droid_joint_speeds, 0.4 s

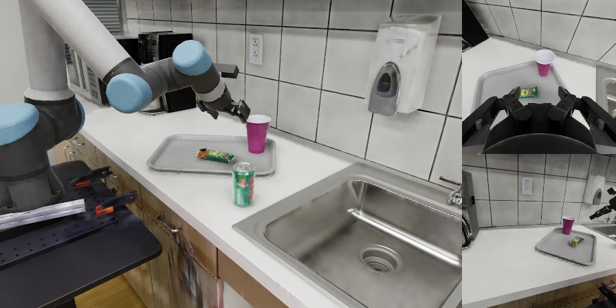R joints -229 -83 133 -155 -46 -67, 525 -136 173, 65 31 -69, 43 -90 -1, 85. Camera -69 -855 467, 59 70 -40, 77 -64 0

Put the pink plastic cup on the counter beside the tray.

[0.10, 0.81, -0.95, 1.45, 0.45, -1.49, 0.00]
